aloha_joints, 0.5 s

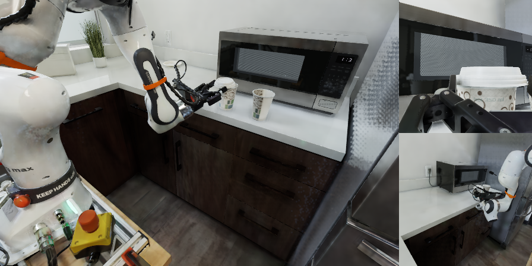R joints 23 39 -15 -130 -142 80 1, 665 -74 117, 82 -40 41, -44 -90 -1, 84. Camera -44 -509 405, 66 51 -55, 62 -78 2
[0.394, 0.684, -0.263, -2.276, -2.477, 1.394, 0.017, 0.95]

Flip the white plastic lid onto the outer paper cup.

[0.380, 0.679, -0.274, -2.241, -2.501, 1.458, 0.002, 0.80]
